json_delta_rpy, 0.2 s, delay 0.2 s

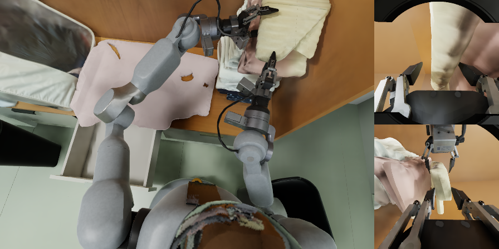R 529 -163 765, 98 -16 13, -13 2 99, 41. L 667 -162 777, 24 -97 6, 6 -4 -100, 88. Camera 111 51 1280, 30 4 -95, 13 -99 0

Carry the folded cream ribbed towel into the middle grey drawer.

{"right": {"position": {"x": -0.1, "y": -0.4, "z": -0.3}, "grip": 0.00}, "left": {"position": {"x": -0.2, "y": 0.5, "z": 0.3}, "rotation": {"roll": -0.2, "pitch": -0.1, "yaw": -0.1}, "grip": 0.18}}
